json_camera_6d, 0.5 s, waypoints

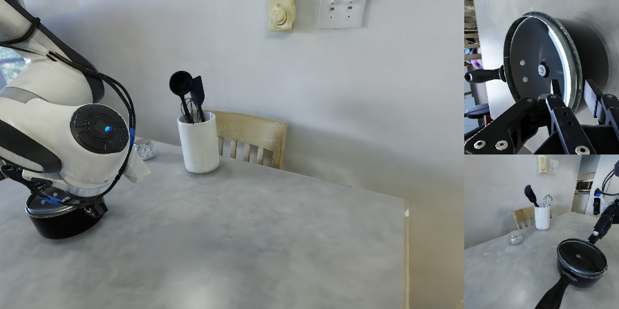R -350 100 584, -53 39 75, 58 82 -1, 31. Camera 443, -6 -88 -46
{"arm": {"position": [-0.350, 0.100, 0.584], "rotation": [0.621, -0.427, 0.658, 0.577, 0.817, -0.015], "gripper": 0.031}}

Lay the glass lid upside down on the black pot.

{"arm": {"position": [-0.319, 0.065, 0.518], "rotation": [0.622, -0.415, 0.664, 0.578, 0.815, -0.033], "gripper": 0.071}}
